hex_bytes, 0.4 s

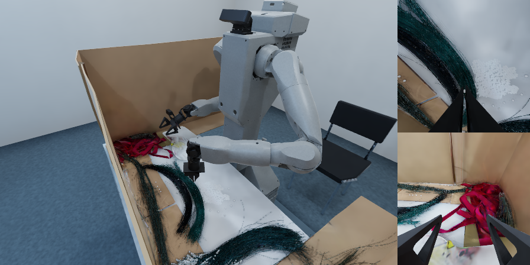R -223 688 1032, -76 37 -54, -58 0 82, 89. L -23 750 674, 0 100 3, 100 0 3, 4. Camera 821, 0 56 83, 100 0 0

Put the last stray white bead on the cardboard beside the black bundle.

80080080080080080003667433182D7F68077FBFFF
